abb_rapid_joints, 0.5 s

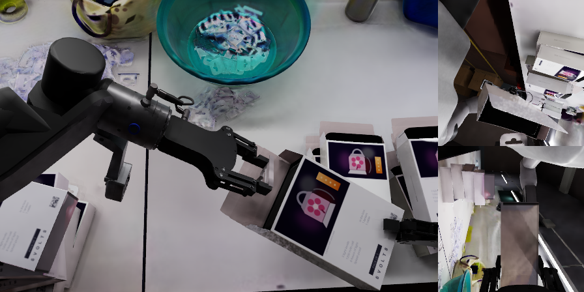R joints -55 65 18 -116 -77 -49 -61, 218 -147 253, 17 97 19, -9 -18 98, 48. L joints -96 62 98 -109 97 -29 60, 283 31 323, -31 -87 -39, 91 -16 -37, 39. Camera 124 95 803, 38 -3 -92, -5 -100 1
T_ROB_R: MoveAbsJ [-54.5,65.4,18.5,-115.7,-76.7,-49.2,-60.6], vmax, fine, tool0;
T_ROB_R: g_MoveTo 48.2;
T_ROB_L: MoveAbsJ [-96.3,62.0,98.0,-108.8,97.4,-28.5,60.0], vmax, fine, tool0;
T_ROB_L: g_MoveTo 39.0;

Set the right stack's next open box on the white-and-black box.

T_ROB_R: MoveAbsJ [-53.0,69.5,16.2,-115.1,-76.2,-48.1,-63.0], vmax, fine, tool0;
T_ROB_R: g_MoveTo 5.9;
T_ROB_L: MoveAbsJ [-96.0,64.6,97.9,-111.0,98.8,-25.3,61.6], vmax, fine, tool0;
T_ROB_L: g_MoveTo 31.8;
